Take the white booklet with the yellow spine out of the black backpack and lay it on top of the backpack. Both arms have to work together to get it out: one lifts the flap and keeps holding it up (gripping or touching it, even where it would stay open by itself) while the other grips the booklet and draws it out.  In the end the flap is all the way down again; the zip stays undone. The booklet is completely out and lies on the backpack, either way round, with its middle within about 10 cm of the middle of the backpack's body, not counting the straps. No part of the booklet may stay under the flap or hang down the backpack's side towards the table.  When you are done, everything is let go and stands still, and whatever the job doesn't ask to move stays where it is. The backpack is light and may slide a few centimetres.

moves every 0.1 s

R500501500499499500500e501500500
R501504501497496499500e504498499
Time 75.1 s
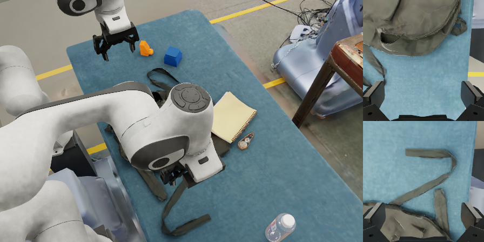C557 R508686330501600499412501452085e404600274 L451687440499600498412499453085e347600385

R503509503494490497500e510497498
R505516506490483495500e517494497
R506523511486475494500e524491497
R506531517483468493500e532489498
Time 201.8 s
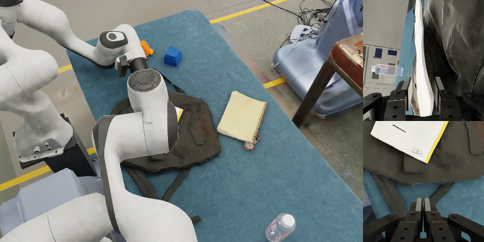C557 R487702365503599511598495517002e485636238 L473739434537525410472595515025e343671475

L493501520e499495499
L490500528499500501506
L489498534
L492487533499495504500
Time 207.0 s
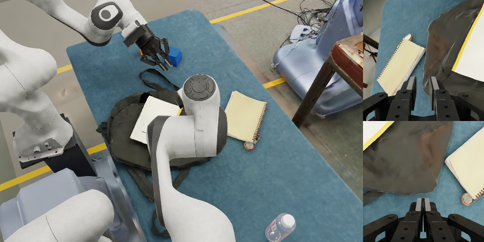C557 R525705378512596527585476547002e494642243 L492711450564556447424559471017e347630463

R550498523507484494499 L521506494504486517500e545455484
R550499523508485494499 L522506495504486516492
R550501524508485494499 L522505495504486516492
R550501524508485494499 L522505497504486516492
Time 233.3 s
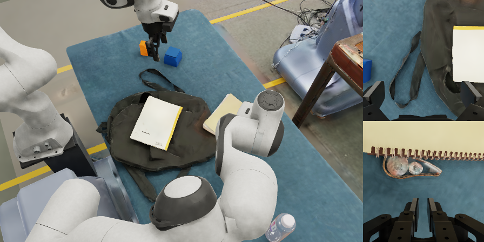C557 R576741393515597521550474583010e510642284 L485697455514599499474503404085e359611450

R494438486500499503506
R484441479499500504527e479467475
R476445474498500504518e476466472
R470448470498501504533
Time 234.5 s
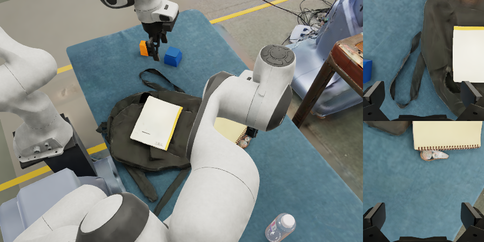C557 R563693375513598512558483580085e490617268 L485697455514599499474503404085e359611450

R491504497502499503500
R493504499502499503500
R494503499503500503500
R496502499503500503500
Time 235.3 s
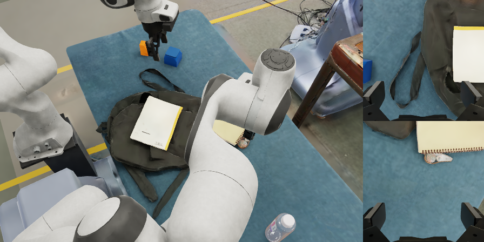C557 R561695374510599513559484579085e489617267 L485697455514599499474503404085e359611450

R499500502
hold
hold
hold
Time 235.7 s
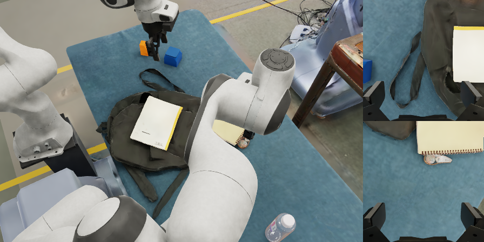C557 R561694375510599513558483580085e489617267 L485697455514599499474503404085e359611450

hold
hold
hold
hold
hold
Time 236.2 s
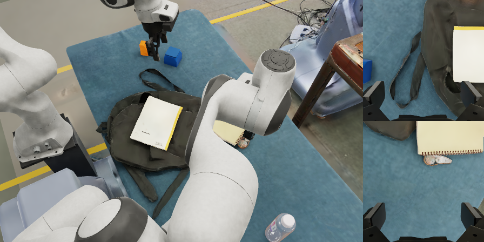C557 R561695375510599514558483580085e489617267 L485697455514599499474503404085e359611450

hold
hold
hold
hold
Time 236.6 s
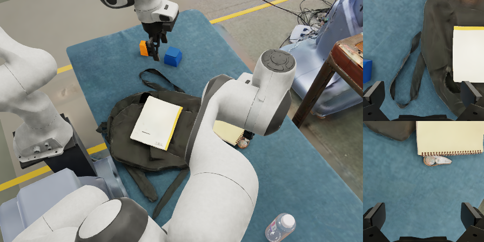C557 R561695375509599514558483580085e489617267 L485697455514599499474503403085e359611450

hold
hold
hold
hold
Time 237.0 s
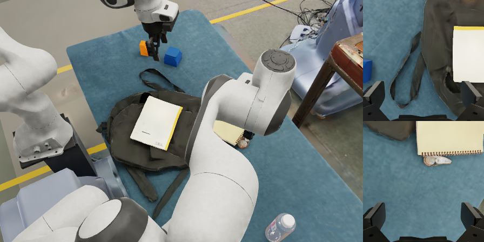C557 R561695375509599514558483580085e489617267 L485697455514599499474503403085e359611450

hold
hold
hold
hold
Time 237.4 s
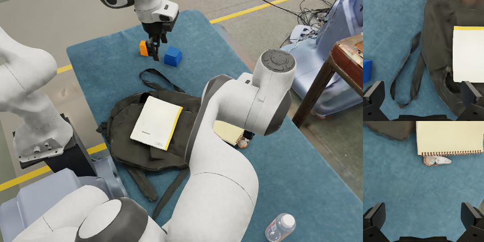C557 R561695375509599514558483580085e489617267 L485697455514599499474503403085e359611450

done
